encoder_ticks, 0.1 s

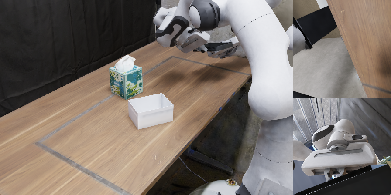R joints -54 42 9 -118 68 72 -73, 449 -398 173, 33 91 26, 78 -11 -61, 67. L joints -25 49 -16 -74 -37 98 -55, 461 -261 194, -68 -43 -60, 73 -39 -56, 0. Camera -66 1006 701, 49 -72 -50, -83 -56 0
1435,2521,2151,709,2824,2862,1216,67,1767,2606,1868,1202,1624,3159,1419,0

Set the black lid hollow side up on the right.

1430,2525,2153,732,2802,2862,1126,68,1755,2622,1865,1223,1623,3163,1408,0
